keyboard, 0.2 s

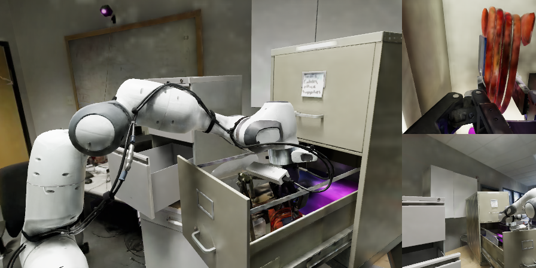R 261 415 644, 14 99 -5, -44 11 89, 30. Camera 674, -1 23 97, 100 4 0

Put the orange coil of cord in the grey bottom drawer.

> a1 r7 x30
